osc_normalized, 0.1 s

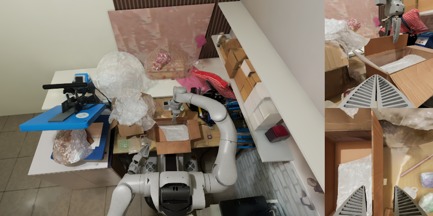R 560 -22 164, 0 10 -99, 100 4 1, 59. L 336 172 129, 89 -38 -26, -42 -90 -9, 0. Camera -152 34 1359, 56 2 -83, -1 -100 -3

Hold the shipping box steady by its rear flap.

[-0.003, 0.003, -0.031, -0.003, 0.006, 0.000, 0.20, -0.001, -0.004, -0.001, 0.002, 0.000, -0.004, 1.00]
